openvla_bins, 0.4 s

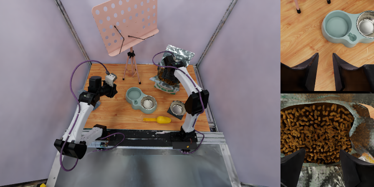R 240 -114 946, 27 2 96, 88 40 -25, 72. L -182 -22 832, 48 -28 83, 81 50 -30, 30. Camera 941, -1 -51 -86

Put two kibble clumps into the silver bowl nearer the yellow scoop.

130 127 132 128 128 128 216 128 128 128 128 128 128 92
